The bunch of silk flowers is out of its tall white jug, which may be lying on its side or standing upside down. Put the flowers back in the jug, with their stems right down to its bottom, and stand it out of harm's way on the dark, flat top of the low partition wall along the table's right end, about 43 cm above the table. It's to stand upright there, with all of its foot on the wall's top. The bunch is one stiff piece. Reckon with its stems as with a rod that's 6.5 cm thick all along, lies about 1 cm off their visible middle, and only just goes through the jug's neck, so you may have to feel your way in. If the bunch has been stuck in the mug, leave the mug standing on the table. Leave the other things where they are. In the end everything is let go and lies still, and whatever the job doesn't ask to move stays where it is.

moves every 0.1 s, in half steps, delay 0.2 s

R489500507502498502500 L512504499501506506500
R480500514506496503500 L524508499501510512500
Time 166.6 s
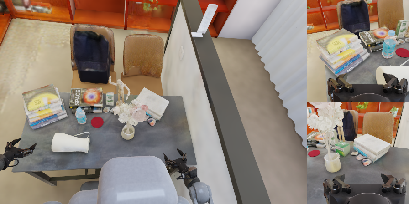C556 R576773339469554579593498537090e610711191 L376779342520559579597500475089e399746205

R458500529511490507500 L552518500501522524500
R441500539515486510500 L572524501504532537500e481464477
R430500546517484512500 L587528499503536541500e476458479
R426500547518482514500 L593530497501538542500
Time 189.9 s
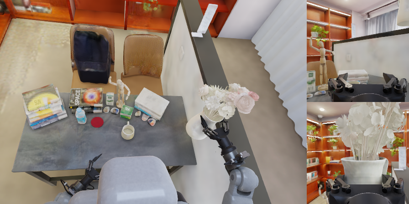C556 R599683359463498593593500537083e618736214 L485784325563490577578500437088e410746194

R617460514504542499490e514462488
R617468514506546499490e515452480
R609490515502542498490
R595494516502536496490
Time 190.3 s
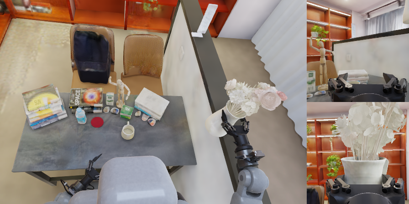C556 R628675362495499600600499505083e623728213 L485784325563490577578500437088e410746194

R581496516502530496490e517456494
R573500513502524498490e518446488
R549508510500512498490
R533504508502506498490
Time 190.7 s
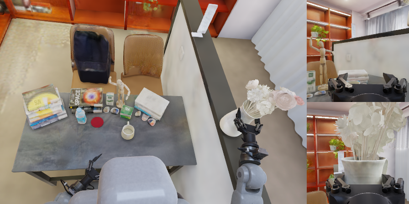C556 R649676365521499598598499479083e625722211 L485784325563490577578500437088e410746194

R515498506
R508492503e503472490
R502486502e503474490
R500486500
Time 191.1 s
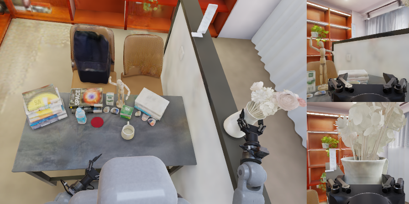C556 R655680366526500597597498474083e626718210 L485784325563490577578500437088e410746194

R500480500
R500478500
R498480500
R496478500
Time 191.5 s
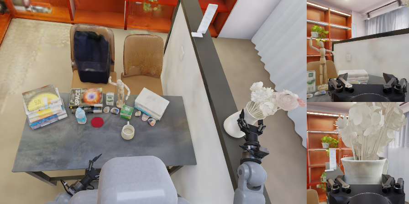C556 R656681366526500597597498474083e626715209 L485784325563490577578500437088e410746194

R496484500
R496490501
R496494501
R498496500
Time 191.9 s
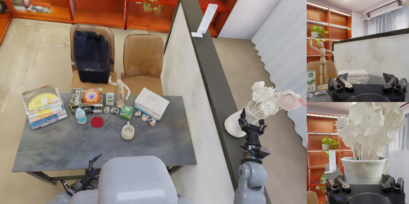C556 R656679366526499597597498474083e626715209 L485784325563490577578500437088e410746194

hold
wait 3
R500506500
R500512500
R500516500
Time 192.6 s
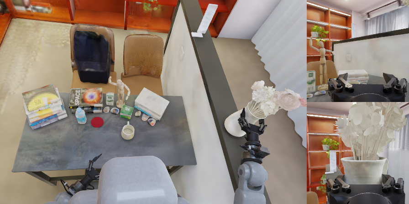C556 R655678366525498597597498474083e626715209 L485784325563490577578500437088e410746194

R502516500
R502516500e497490490
R502516500e497488490
R500520500
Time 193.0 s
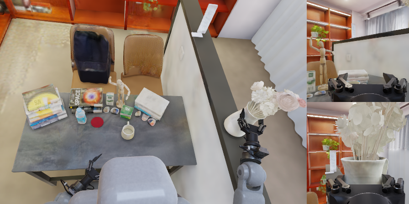C556 R655679366525497597597498474083e626715209 L485784325563490577578500437088e410746194

R500522500
R500518500
R502518500
R502522500
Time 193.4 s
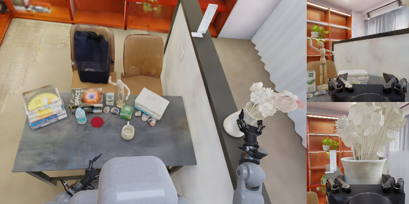C556 R655681366525497597597498475083e625714208 L485784325563490577578500437088e410746194

R500500500500500500490
hold
hold
hold
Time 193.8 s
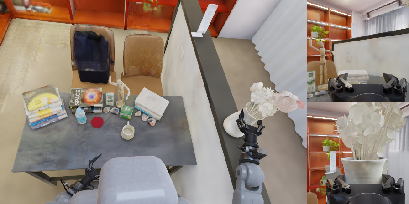C556 R655681366525496597597498474083e625714207 L485784325563490577578500437088e410746194

R500502500500500500514
R500502500500500500508
R500502500500500500506
R500514500
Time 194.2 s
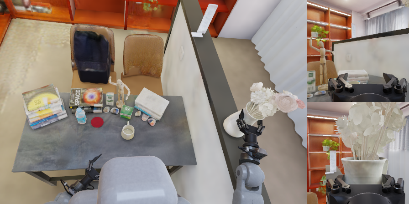C556 R655680366525496597597498474085e625714207 L485784325563490577578500437088e410746194

R499514494
R496512487
R496508469
R493506457
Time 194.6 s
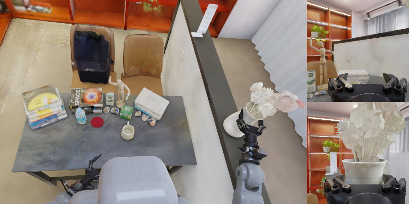C556 R655680366525495597597498475089e624714206 L485784325563490577578500437088e410746194

R492504447
R491504442
R490504432
R489504426
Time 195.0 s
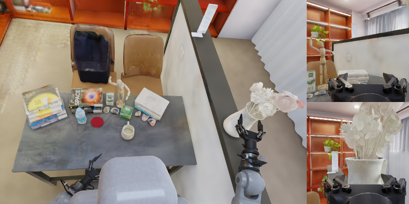C556 R652680358524496597597497475089e618716200 L485784325563490577578500437088e410746194

R494506433
R497506443
R499504460
R501504474e471488476
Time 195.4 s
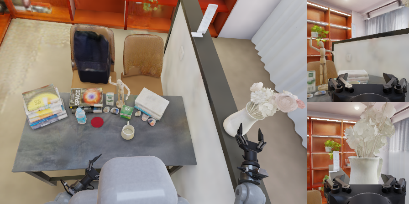C556 R649680345524496597597497475089e607718191 L485784325563490577578500437088e410746194

R502504486e486486484
R501506494
hold
hold
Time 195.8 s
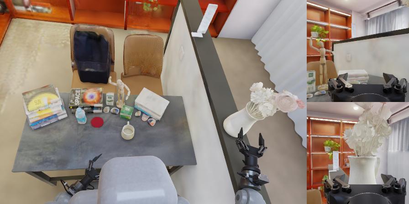C556 R649681341525496597597498475089e602717187 L485784325563490577578500437088e410746194

R502502498
R502502496
hold
hold
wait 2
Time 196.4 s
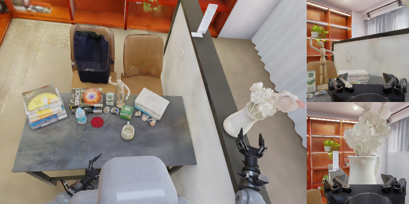C556 R649681341525496597597498474089e601717187 L485784325563490577578500437088e410746194

hold
hold
hold
hold
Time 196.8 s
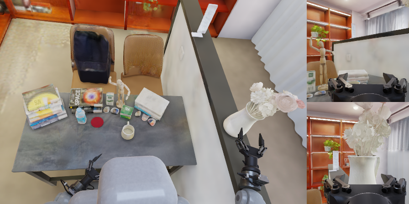C556 R649681341525496597597498475089e601717187 L485784325563490577578500437088e410746194

hold
hold
hold
hold
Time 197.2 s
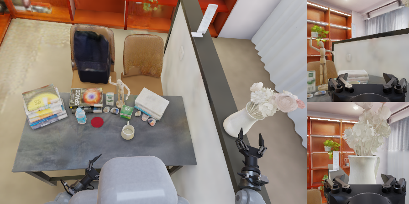C556 R649681341525496597597498475089e601717187 L485784325563490577578500437088e410746194

hold
hold
hold
hold
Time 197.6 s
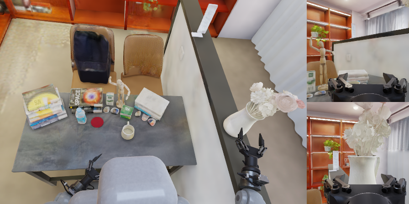C556 R649681341525496597597498475089e601717187 L485784325563490577578500437088e410746194

done
